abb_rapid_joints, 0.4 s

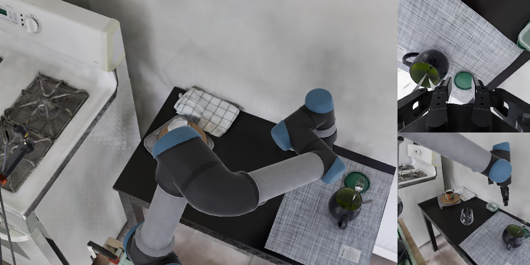R joints -209 -71 97 -128 -102 203, 599 -234 212, 8 -27 -96, 81 58 -10, 32. Camera -324 -236 1615, 49 25 -84, 45 -89 0
MoveAbsJ [-208.9,-70.9,97.2,-128.1,-101.5,203.3], vmax, fine, tool0;
g_MoveTo 31.7;

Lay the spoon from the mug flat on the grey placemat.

MoveAbsJ [-220.9,-69.9,96.0,-131.6,-105.9,222.6], vmax, fine, tool0;
g_MoveTo 31.5;
